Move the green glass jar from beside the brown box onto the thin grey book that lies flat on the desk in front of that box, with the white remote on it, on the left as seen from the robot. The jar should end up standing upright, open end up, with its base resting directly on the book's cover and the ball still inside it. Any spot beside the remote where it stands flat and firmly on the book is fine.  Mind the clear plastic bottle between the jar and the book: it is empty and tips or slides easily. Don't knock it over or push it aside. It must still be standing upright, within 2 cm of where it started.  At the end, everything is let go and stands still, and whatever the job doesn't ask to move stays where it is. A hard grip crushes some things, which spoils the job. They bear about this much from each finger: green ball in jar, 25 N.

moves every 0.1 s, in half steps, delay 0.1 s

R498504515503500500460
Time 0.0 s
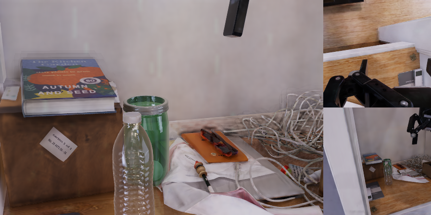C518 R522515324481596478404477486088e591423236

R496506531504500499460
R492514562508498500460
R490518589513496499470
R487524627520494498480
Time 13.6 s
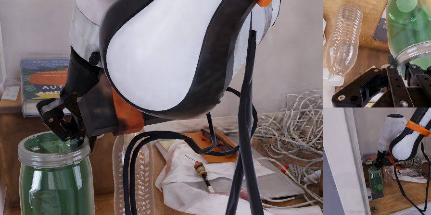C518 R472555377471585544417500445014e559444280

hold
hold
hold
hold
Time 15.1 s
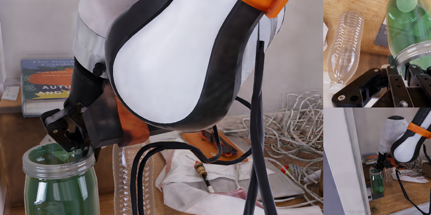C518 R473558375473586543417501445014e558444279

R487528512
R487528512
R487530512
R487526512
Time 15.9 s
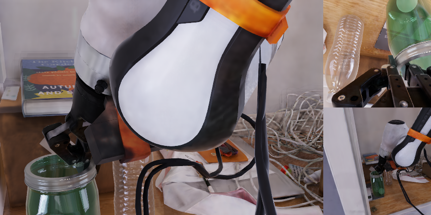C518 R473562375473586543417501445014e556446280

R484520512
R485520514
R485520514
R485520514
R485520511
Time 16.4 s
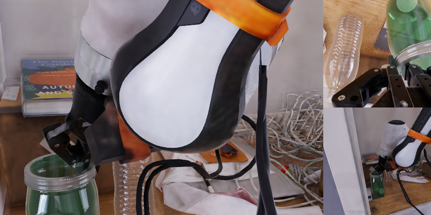C518 R473562376472586543417501445014e556446280

R487520509
R500500500
R500500500
hold
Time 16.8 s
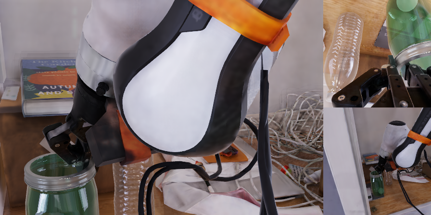C518 R473562376471585544417500445014e556446281

hold
R500500500500500500531
R500500500500500500531
R500500500500500500530
R504502499499500499521
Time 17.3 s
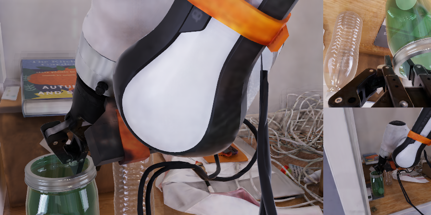C518 R472562376470585544417500445029e556446281

R507488493499500499511
R512474489
R518446478
R527418467
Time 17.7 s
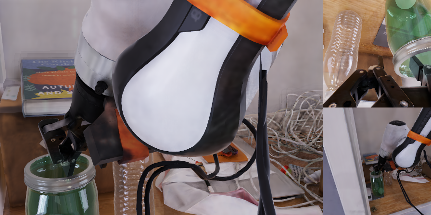C518 R472561377470584545417500445045e557445280

R537398457
R548392449497500494500
R551408447496500493500
R550430448495500491500
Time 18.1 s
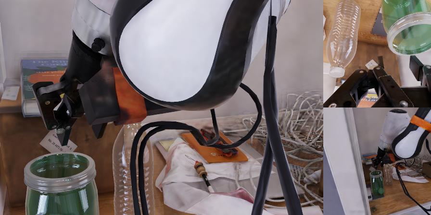C518 R472548375469583546416499445045e561441276

R543460455493498493500
R537484463493498493500
R532498470493498493500
R529502476495498494500
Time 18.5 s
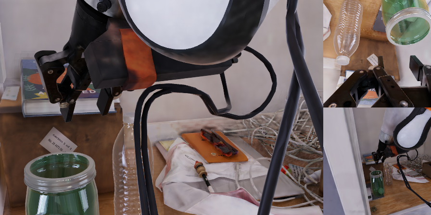C518 R474541372469583546416499446045e565436271

R528502477495498494500
R526498478495498494500
R523496481497498494500
R516492485
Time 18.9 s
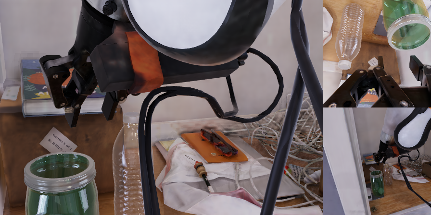C518 R477542370471585545416500445045e566435270

R510494490
R504498496
hold
R496504504
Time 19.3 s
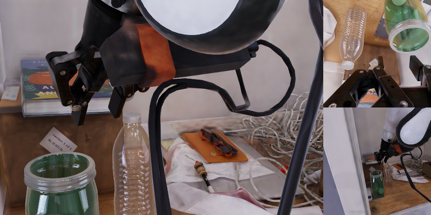C518 R478541369471585544417501445045e568434269

R496504504
R494504505
R494504505
R494504505
R494504505
R494502505
R494502505
R494502505
R494502505
R494500505
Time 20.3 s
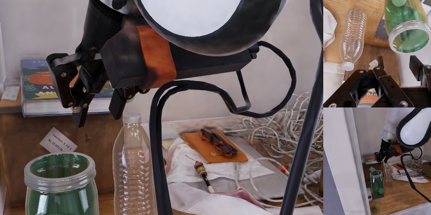C518 R478541369472585544417501445045e568434269

R496498504
R497498503
hold
hold
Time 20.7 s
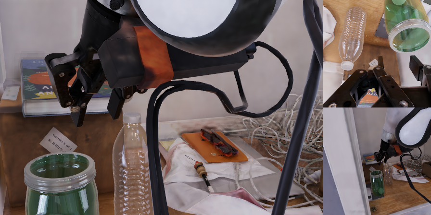C518 R478541369471585544417501445045e567434269

hold
hold
hold
hold
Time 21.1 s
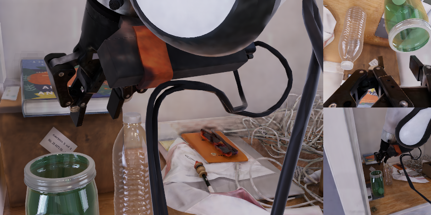C518 R478541369471585544417501445045e567434269

hold
hold
hold
hold
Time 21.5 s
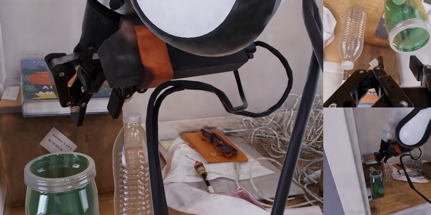C518 R478541369471585544417501445045e567434269

hold
hold
hold
hold
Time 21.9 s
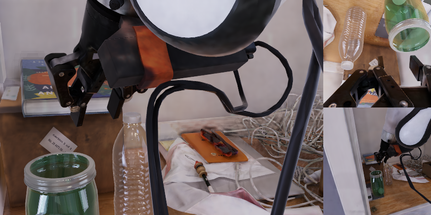C518 R478541369471585544417501445045e567434269

done
